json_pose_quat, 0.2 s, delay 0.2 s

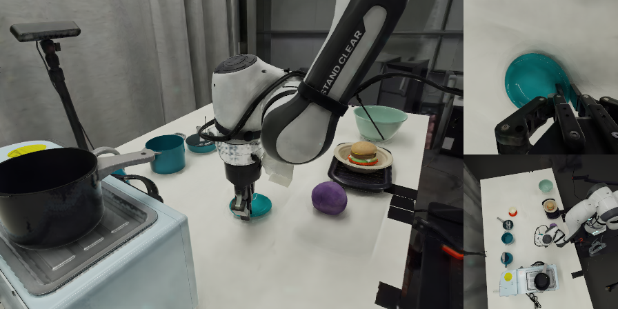R 546 46 19, 5 -16 -99, -31 94 -17, 16. Camera 275 499 441, 49 -74 -46, -84 -54 -4
{"arm": {"position": [0.546, 0.046, 0.019], "rotation": [0.011, -0.157, 0.984, -0.086], "gripper": 0.016}}

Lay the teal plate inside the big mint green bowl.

{"arm": {"position": [0.523, -0.049, 0.073], "rotation": [0.009, -0.027, 0.997, -0.077], "gripper": 0.000}}
